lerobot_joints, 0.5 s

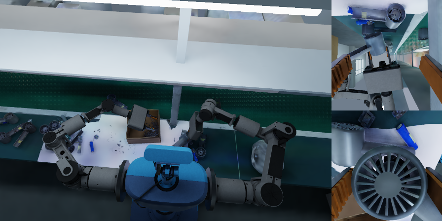R joints 11 75 -83 -66 -84 -21, 329 -111 143, -15 24 -96, -99 0 15, 58. L joints 0 43 -94 -145 52 -112, 373 101 176, -5 -89 -45, 100 -6 2, 67. Camera -178 -2 1203, 54 4 -84, 9 -100 1
{"right_j1.pos": 11.2, "right_j2.pos": 75.2, "right_j3.pos": -82.8, "right_j4.pos": -66.4, "right_j5.pos": -84.4, "right_j6.pos": -20.7, "right_grip.pos": 85, "left_j1.pos": 0.0, "left_j2.pos": 42.6, "left_j3.pos": -94.2, "left_j4.pos": -144.9, "left_j5.pos": 52.0, "left_j6.pos": -112.5, "left_grip.pos": 99}

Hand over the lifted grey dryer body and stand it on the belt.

{"right_j1.pos": -2.2, "right_j2.pos": 61.5, "right_j3.pos": -91.8, "right_j4.pos": -55.4, "right_j5.pos": -43.5, "right_j6.pos": -25.3, "right_grip.pos": 77, "left_j1.pos": 0.0, "left_j2.pos": 42.7, "left_j3.pos": -93.6, "left_j4.pos": -145.0, "left_j5.pos": 52.3, "left_j6.pos": -112.3, "left_grip.pos": 100}
